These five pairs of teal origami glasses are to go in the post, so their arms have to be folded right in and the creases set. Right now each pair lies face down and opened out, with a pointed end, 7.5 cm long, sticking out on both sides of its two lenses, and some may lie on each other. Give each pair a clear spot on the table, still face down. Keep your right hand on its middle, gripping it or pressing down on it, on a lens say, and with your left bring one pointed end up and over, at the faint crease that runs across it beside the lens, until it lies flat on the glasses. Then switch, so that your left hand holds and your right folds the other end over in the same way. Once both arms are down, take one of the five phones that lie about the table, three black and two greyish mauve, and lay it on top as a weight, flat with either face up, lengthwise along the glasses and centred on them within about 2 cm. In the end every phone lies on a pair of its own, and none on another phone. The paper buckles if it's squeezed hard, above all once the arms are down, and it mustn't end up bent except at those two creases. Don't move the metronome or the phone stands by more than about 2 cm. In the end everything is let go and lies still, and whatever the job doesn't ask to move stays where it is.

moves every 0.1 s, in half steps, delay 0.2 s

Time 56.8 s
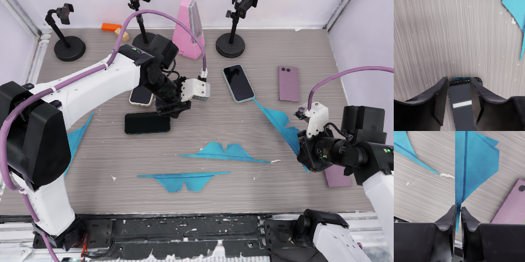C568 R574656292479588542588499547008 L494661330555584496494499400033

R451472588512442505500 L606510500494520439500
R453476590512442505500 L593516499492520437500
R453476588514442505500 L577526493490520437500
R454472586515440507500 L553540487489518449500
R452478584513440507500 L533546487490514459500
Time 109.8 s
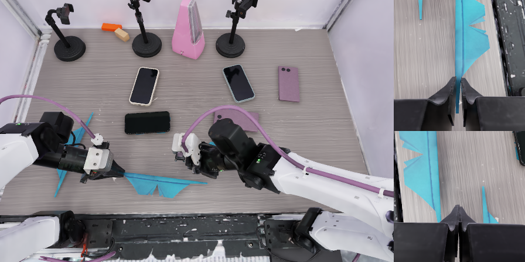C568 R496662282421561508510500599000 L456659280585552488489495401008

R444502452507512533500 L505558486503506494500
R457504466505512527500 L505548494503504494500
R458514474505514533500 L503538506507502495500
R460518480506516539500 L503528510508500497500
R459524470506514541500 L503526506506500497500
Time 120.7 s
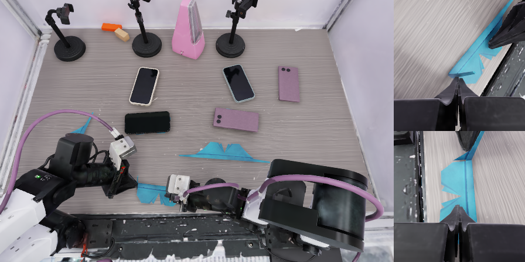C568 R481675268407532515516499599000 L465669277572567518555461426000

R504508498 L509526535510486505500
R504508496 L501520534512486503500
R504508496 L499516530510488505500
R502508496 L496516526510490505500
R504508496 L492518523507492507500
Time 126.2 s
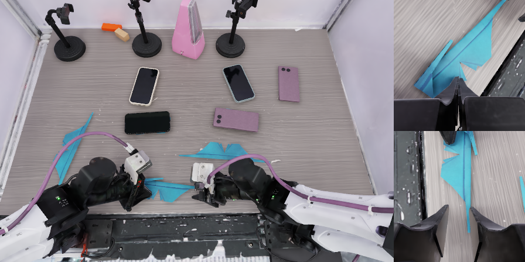C568 R501668271412546509511502599031 L472674272571566526559464428000

R491484511503502506500 L491512489495502506500
R493490509 L491512489495502506500
R496496504 L493512487495502506500
L493512487495502506500
L493512487495502506500
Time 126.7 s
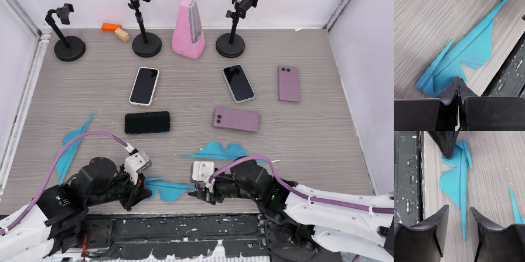C568 R498665272409541510511499599031 L472674272571566526560464428000

R502504500 L491512487493502505500
R502504500 L491512487493502505500
R502504500 L493512485493502505500
R502506500 L493512485493504505500
R502506500 L493512485493504505500
R502506498 L493512485493504505500
R502506498 L493512485493504505500
R499518508500504496500 L493512485493504505500
R496532516503506494500 L493512485493504505500
R496540518505506492500 L493512485494504503500
R494532520507506495500 L494512483494504503500
R492510517510504501500 L494512483494504503500
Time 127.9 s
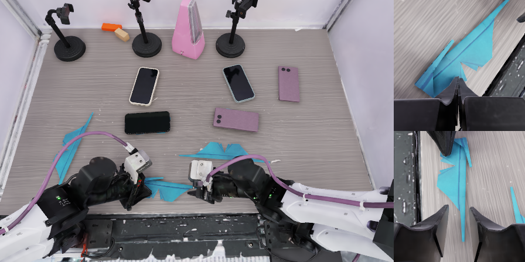C568 R499670273412546511513501599031 L472674272570566527560465428000

R493502513508502501500 L494512483494504503500
R495502508506502501500 L494512483494504503500
R498508504504500498500 L494512483494504503500
R502514500502500496500 L494512483494504503500
R502514500 L493512485494504503500
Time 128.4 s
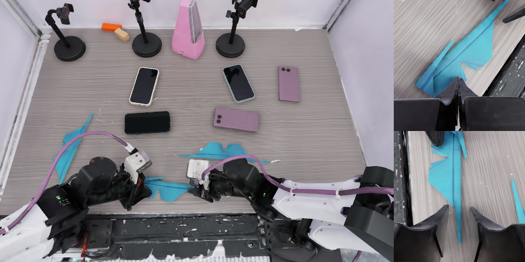C568 R499673275413548514515500599031 L472674272570566527560465428000

R502512500502498498500 L494512483494504503500
R502514500502498496500 L494512483494504503500
R502510500 L494512483494504503500
R502506498 L494512483494504503500
R504506496 L494512483494504503500
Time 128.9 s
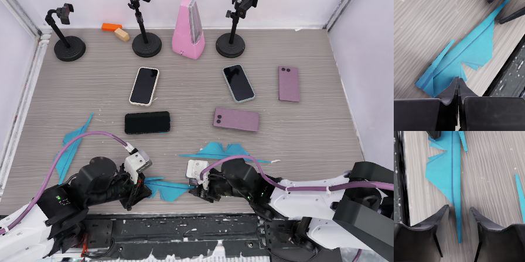C568 R499676275415550513516500599031 L472674272570566527560465428000

R504506496 L494512483494504503500
R504506498 L494512483494504503500
R504506498 L494512483494504503500
R504506498 L494512483494504503500
R504506496 L493512485494504503500
R504506496 L494512483494504503500
R504506496 L494512483494504503500
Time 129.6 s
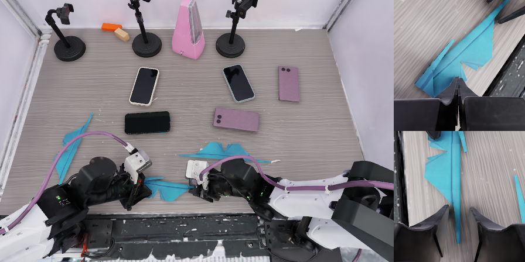C568 R499676275415550513515499599031 L472674272570566527560465428000

R504506496 L493512485494504503500
R504504496 L494512483494504503500
R504504496 L494512483494504503500
R504506496 L493510485494504503500
R504504496 L495510485494502503500
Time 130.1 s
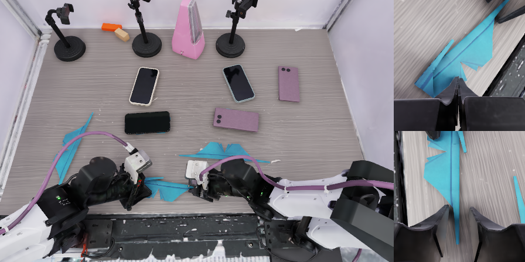C568 R499676275414550514515498599031 L472674272570566527560465428000

R504504496 L495510485496502504500
R504504496 L495510487496502504500
R504504496 L493510487496502504500
R504504496 L493510487494502503500
R504504496 L493510487494502503500
R504504496 L495508487496502504500
R504504496 L495508487496502504500
R504504496 L495510487494502503500
R504504496 L495510487494502503500
R504504496 L495508487494502503500
R504504496 L495508487494502503500
R504506496496500498474 L495508487494502503500
R504510496496500498474 L495508487496502504500
R504510496496500498482 L495508487496502504500
R504508496 L495510487494502503500
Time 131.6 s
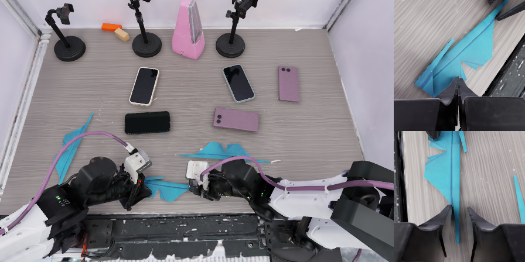C568 R499676275414550514515498599008 L472674272570566527560465428000

R498492502497500490500 L495508489494502503500
R491474505498500482500 L495508489
R489472507495500471500 L495508487496502504500
R487470509493500465500 L495508487
R489484509492500461500 L495508487496502504500
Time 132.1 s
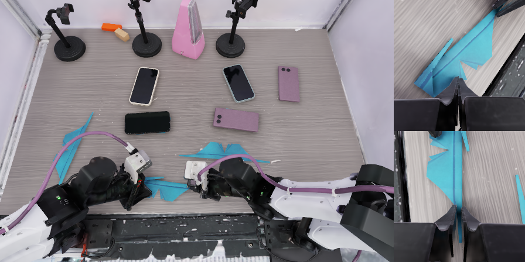C568 R499675274418556512514499599008 L472674272570566527560465428000

R491492509492498459500 L493508489
R489490509494498461500 L493508489
R489490509494498461500 L493508489
R487486507495498465500 L495508489
R485484507497496468500 L495508489
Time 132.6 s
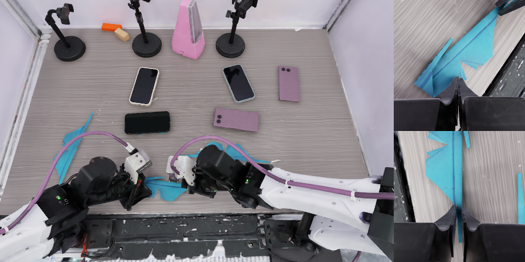C568 R499674275435576508514502599008 L472674272570566527560465428000

R487486507498496480500 L495508489
R489488507499496488500 L493508489
R489488507502498498528 L495508489
R489488507502498500528 L495508489
R487488507502498500523 L495508489
